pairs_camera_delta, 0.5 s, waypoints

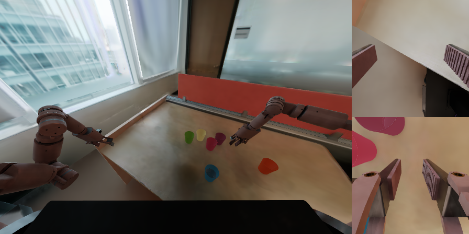R 399 184 677, -10 67 74, 98 19 -3, 29. L -435 176 616, 2 58 81, 100 -2 -1, 81. Base. Camera 675, 0 -80 -61

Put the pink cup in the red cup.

R: position x=-83 y=-24 z=+13 rotation rx=+2.3 ry=+2.4 rz=+1.6 grip=+1 | L: position x=+0 y=+0 z=+0 rotation rx=+0.0 ry=+0.0 rz=+0.0 | base forward=+0 left=+0 turn_left=+0.1
